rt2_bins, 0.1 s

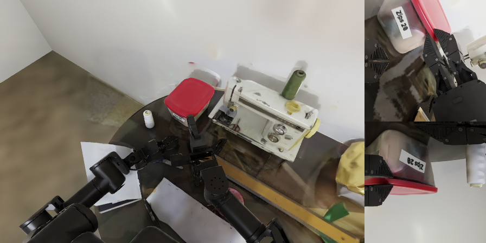R 583 219 117, 74 66 -13, 10 9 99, 12. L 495 244 37, 89 -27 -38, -42 -82 -40, 0. Camera 123 -20 899, 46 28 -84, 50 -86 -1

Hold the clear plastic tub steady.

0 121 126 128 130 126 129 255 129 129 129 128 128 128 255
